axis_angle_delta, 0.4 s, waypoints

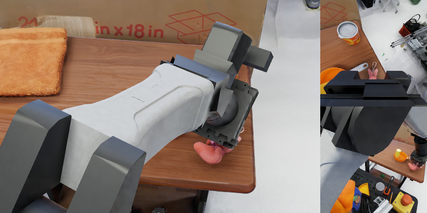R 483 -212 44, 47 -32 -82, -42 -90 11, 22. Camera 83 -163 624, 62 9 -78, 15 -99 0

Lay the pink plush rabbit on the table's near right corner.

position: -0.3 0.2 -1.9; rotation: 0.37 0.93 0.00 1.4; gripper: 1.8
